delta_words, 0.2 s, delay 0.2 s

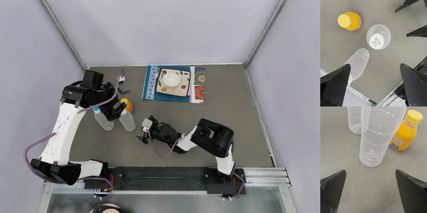R -140 879 371, -90 14 42, 40 -17 90, 85. L -240 696 397, 37 85 37, 57 11 -82, 86. Camera 964, -4 87 50, 100 4 0

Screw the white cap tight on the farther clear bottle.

R left 2 up 21 away 2 tipaway 2 tipleft 3 open 1 L left 3 down 3 away 1 ccw 1 open 1
